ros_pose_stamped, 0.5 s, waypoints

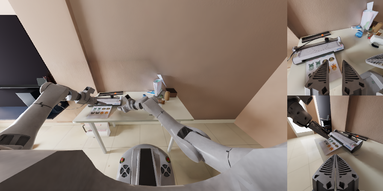R 359 253 123, 45 74 -50, 86 -52 0, 0. L 393 413 154, 66 -23 -72, -33 -95 0, 57. Base. Camera -236 22 614, 86 -1 -51, -1 -100 0
right_pose: {position: {x: 0.3594, y: 0.2530, z: 0.1228}, orientation: {x: -0.755, y: -0.426, z: -0.434, w: 0.245}}
right_gripper: {position: 0.0000}
left_pose: {position: {x: 0.3926, y: 0.4133, z: 0.1537}, orientation: {x: 0.915, y: -0.154, z: 0.369, w: 0.061}}
left_gripper: {position: 0.0572}
base: {forward: 0.0000, left: 0.0000, turn_left: 0.000}

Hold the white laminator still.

right_pose: {position: {x: 0.3594, y: 0.2528, z: 0.1228}, orientation: {x: -0.755, y: -0.426, z: -0.434, w: 0.244}}
left_pose: {position: {x: 0.3925, y: 0.4131, z: 0.1537}, orientation: {x: 0.915, y: -0.154, z: 0.369, w: 0.062}}
left_gripper: {position: 0.0575}
base: {forward: 0.0246, left: 0.0004, turn_left: 0.002}
